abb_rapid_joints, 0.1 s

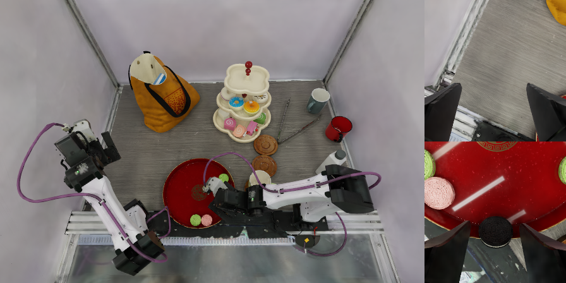R joints 85 79 38 -18 16 23, 53 -17 48, 30 48 -82, 85 -53 0, 63. L joints 39 44 60 -57 10 9, 178 418 248, 69 33 -65, 43 -90 -1, 86. Camera -185 -6 963, 50 4 -86, 1 -100 -4
T_ROB_R: MoveAbsJ [85.0,78.6,38.2,-18.1,15.7,23.3], vmax, fine, tool0;
T_ROB_R: g_MoveTo 62.7;
T_ROB_L: MoveAbsJ [38.6,43.6,59.7,-56.6,9.9,9.0], vmax, fine, tool0;
T_ROB_L: g_MoveTo 85.7;

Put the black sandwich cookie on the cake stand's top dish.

T_ROB_R: MoveAbsJ [84.7,80.7,36.3,-13.9,15.7,23.0], vmax, fine, tool0;
T_ROB_R: g_MoveTo 62.1;
T_ROB_L: g_MoveTo 85.9;
